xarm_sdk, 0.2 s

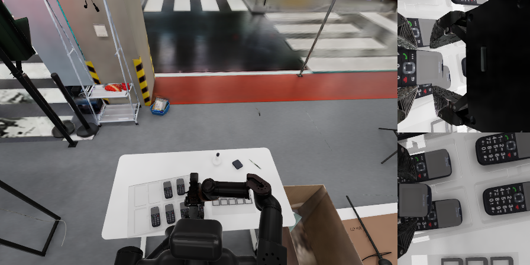R 380 5 72, 4 -1 -100, -3 -100 1, 60. L 351 6 62, 71 -3 -70, -4 -100 1, 54. Camera -55 1 1279, 65 -2 -76, -3 -100 1
right.set_servo_cartesian([380.1, 5.4, 72.0, 179.5, -2.1, -1.7])
right.set_gripper_position(535)
left.set_servo_cartesian([351.1, 6.3, 62.5, 179.5, -45.3, -1.8])
left.set_gripper_position(484)

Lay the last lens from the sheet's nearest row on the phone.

right.set_servo_cartesian([381.3, 5.2, 80.2, 179.5, -2.0, -1.7])
right.set_gripper_position(548)
left.set_servo_cartesian([351.1, 6.1, 62.8, 179.6, -45.4, -1.8])
left.set_gripper_position(273)
